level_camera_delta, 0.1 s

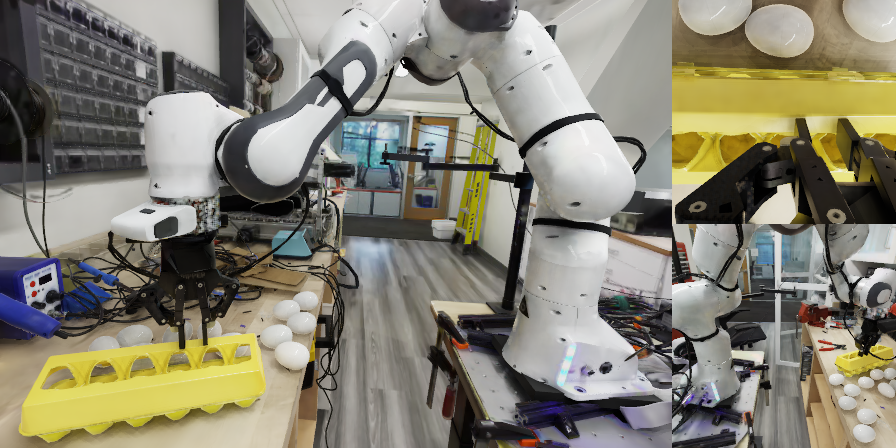R -199 283 454, 1 100 1, 94 -1 35, 26. Camera 383, 1 21 98, 100 -5 0

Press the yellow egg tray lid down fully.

R491522504498499500499
